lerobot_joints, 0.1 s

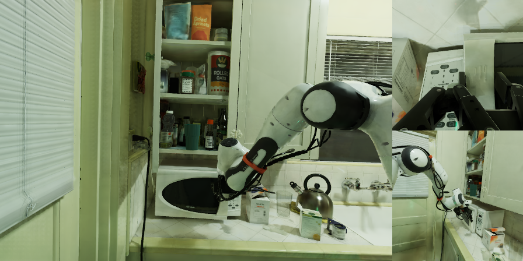R joints 17 19 -16 -115 -33 157 61, 702 2 148, 44 -27 -86, 50 87 -2, 43. Camera -80 524 511, 91 -41 -4, -41 -91 4
{"j1.pos": 16.8, "j2.pos": 19.2, "j3.pos": -15.5, "j4.pos": -115.0, "j5.pos": -33.0, "j6.pos": 157.2, "j7.pos": 60.6, "grip.pos": 49}

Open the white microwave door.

{"j1.pos": 28.5, "j2.pos": 11.3, "j3.pos": -17.3, "j4.pos": -123.0, "j5.pos": -40.6, "j6.pos": 145.6, "j7.pos": 87.2, "grip.pos": 2}
